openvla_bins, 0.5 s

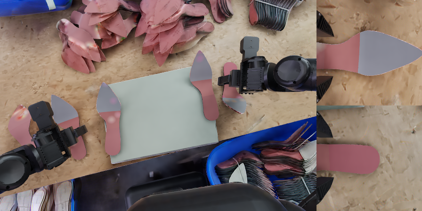R 286 -89 800, 3 0 100, 100 6 -3, 68. L -312 101 741, -14 -3 99, 91 -39 11, 68. Camera 760, 0 -29 -96

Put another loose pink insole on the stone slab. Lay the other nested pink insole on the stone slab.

128 128 128 128 128 128 185 128 129 133 128 128 128 185
